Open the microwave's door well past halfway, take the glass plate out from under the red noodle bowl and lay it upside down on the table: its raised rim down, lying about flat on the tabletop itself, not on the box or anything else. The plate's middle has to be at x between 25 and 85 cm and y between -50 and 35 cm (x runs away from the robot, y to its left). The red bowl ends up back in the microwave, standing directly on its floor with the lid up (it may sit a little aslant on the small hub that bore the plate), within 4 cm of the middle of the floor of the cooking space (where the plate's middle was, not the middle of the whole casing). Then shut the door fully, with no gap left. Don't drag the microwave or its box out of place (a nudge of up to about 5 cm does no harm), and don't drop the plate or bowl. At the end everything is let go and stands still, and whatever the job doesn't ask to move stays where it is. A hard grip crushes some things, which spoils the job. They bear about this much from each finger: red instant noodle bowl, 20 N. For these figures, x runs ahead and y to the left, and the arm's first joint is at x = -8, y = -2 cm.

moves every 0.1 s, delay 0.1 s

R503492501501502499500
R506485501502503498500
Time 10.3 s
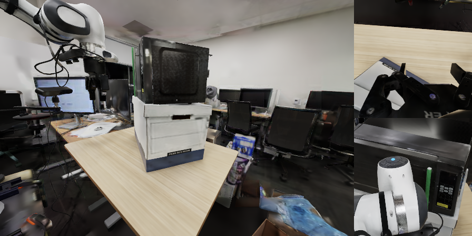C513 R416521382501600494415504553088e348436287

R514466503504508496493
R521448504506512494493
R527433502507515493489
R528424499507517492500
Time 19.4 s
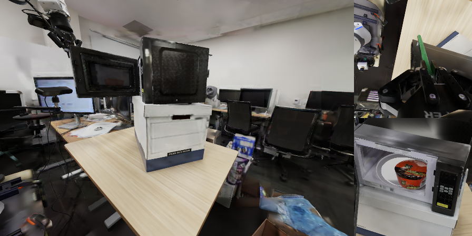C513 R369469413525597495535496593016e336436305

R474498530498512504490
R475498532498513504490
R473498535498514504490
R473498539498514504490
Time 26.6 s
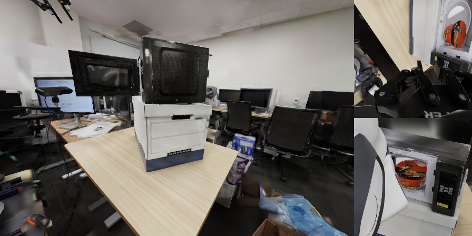C513 R399445376539588525579453540031e304458294

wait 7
R499500504501498500500e501499500
R499502512502495500500e501499501
R498505524503490500500e501499501
R497509536504486500500e501499502
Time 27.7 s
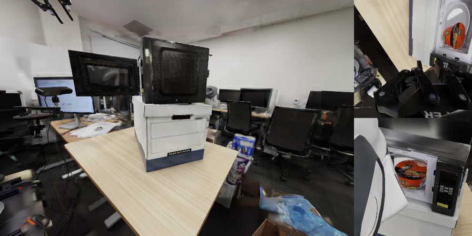C513 R399445377539588528578453541031e304458294

R496513548506481500500e501498504
R496515557508477499500e501497505
R496516563510475498500e502497505
R496516567513474497500e502496506
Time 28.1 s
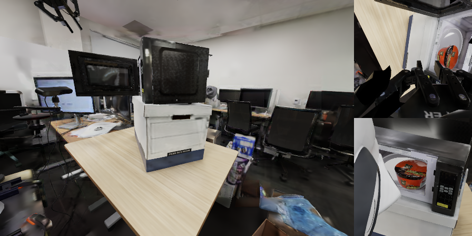C513 R397448392533585541568448552031e304458295

R497515568515474496500e502496506
R499515566517475495500e502496506
R503514562519478493500e502496506
R509514556520482492500e502497506
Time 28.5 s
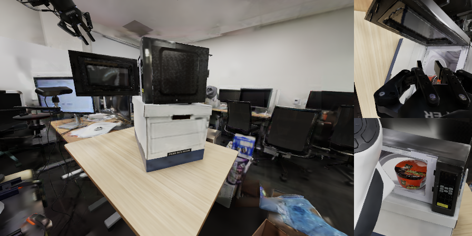C513 R396452413522575563550436558031e304458297

R516516547521486491500e502497506
R523518537520491490500e502497506
R531522526519496489500e501498506
R537526515517501489500e501498506
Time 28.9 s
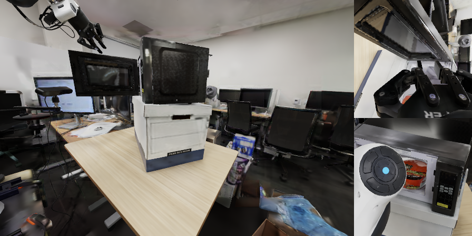C513 R402456428518556581535419547031e304457299

R542531503514506488500e501498505
R545537492511510489500e501498504
R545542482507513489500e501499504
R543546474504515490500e501499503
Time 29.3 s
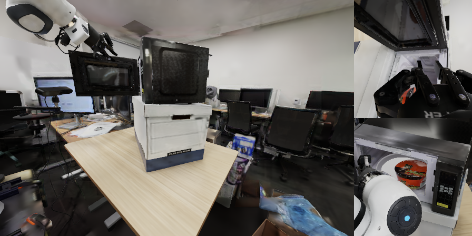C513 R417465428531538587527409531031e304456302

R539548468501516491500e500499503
R534548464498516492500e500499503
R528546464496515494500e501499503
R522542466496513495500e501499502
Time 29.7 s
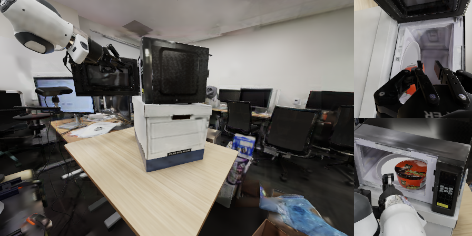C513 R432480416550533580523406524031e304456303

R516535471496511496500e501499502
R510528478496508498500e501498501
R504518489496505499500e502498501
R499509499e502498500
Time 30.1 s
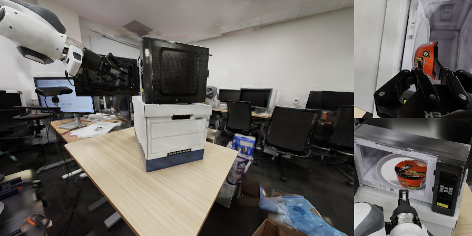C513 R439491404562534571523406525031e304457304

R496503505
R495500508
R495500509
R495500509
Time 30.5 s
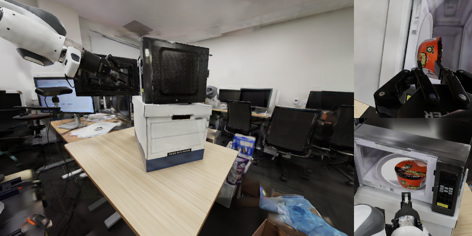C513 R439493403564534569523406526031e304457304

R494500509
R495500509
R496499508
R497498507
R498498505
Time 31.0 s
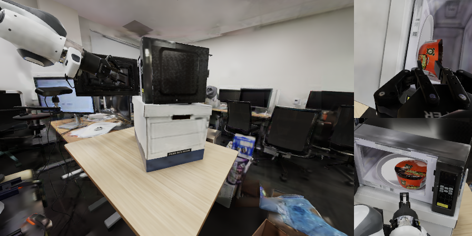C513 R439493404563535569522406526031e304457304

R499498503
hold
hold
hold
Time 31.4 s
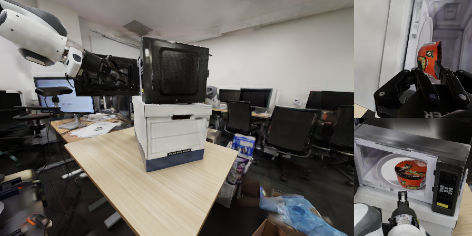C513 R438493405562535570523406526031e305456304

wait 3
R503503509502500502500
R505507519503501504500
R509513531504501506500
R514517540504501507500
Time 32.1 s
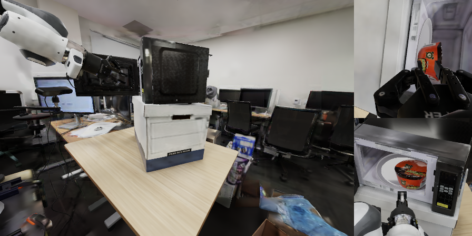C513 R438493407562534571526406523031e306455306

R518519546504501507500
R517514536502500505500
R517513537502500505500
R516513539503500506500
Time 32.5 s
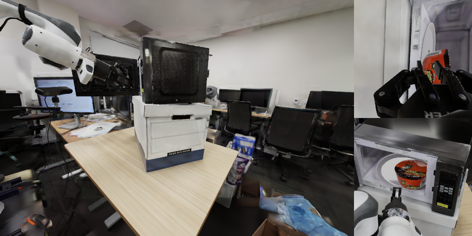C513 R440498418561536570533407519031e310452318

R514513541504500506500
R513512534503500504500
R514510529502499503500
R514509524
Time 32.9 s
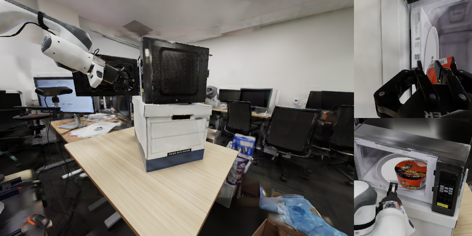C513 R443502427560537571539409515031e315449327

R513508522
R511508520501498500500
R510507517
R508506514
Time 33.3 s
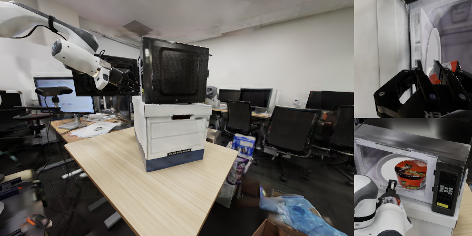C513 R446504432560538571541410513031e318449332

R508505513
R508505512
R508506512
R508506511
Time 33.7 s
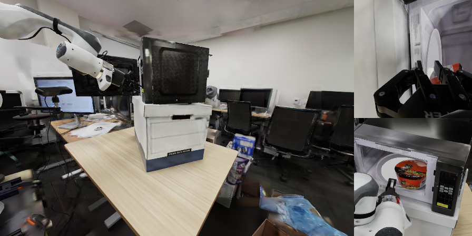C513 R447505435560537571541410513031e320449335

R507505509
R505504508
R504504507
R503504506
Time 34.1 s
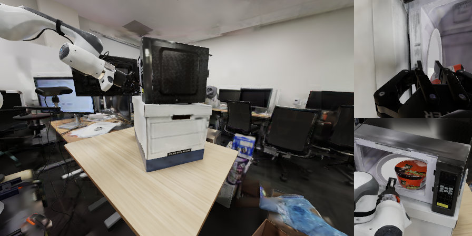C513 R449505436560537571541410513031e321449337

R503504505
R503503505
R503503504
R503501502
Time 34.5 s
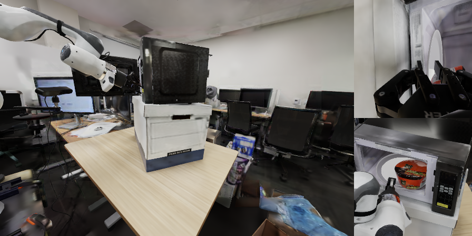C513 R449506437559537572541410514031e321449338

hold
hold
hold
hold
